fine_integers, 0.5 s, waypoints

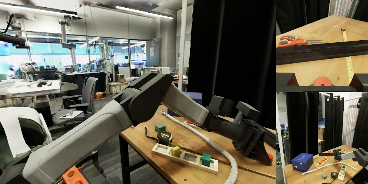R 612 -268 15, 48 -81 -33, -86 -51 1, 33. Camera 55 -304 330, 63 75 -21, 76 -65 -3
61223,-26824,1533,18942,-10653,13346,3260

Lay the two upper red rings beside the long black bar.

61102,-26866,1073,19009,-10596,13310,5626
